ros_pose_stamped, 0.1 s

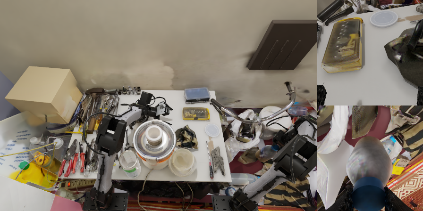R 276 -570 397, 3 5 -100, -71 -70 -5, 33. L 437 -2 424, 1 -90 -44, -99 6 -15, 93. Camera -102 35 1326, 56 3 -82, 3 -100 -2
right_pose: {position: {x: 0.2764, y: -0.5700, z: 0.3973}, orientation: {x: -0.922, y: 0.386, z: -0.003, w: 0.027}}
right_gripper: {position: 0.0332}
left_pose: {position: {x: 0.4373, y: -0.0022, z: 0.4235}, orientation: {x: 0.551, y: -0.644, z: 0.407, w: 0.340}}
left_gripper: {position: 0.0933}

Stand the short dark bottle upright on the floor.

right_pose: {position: {x: 0.2769, y: -0.6080, z: 0.3477}, orientation: {x: -0.910, y: 0.413, z: 0.006, w: 0.008}}
right_gripper: {position: 0.0218}
left_gripper: {position: 0.0940}
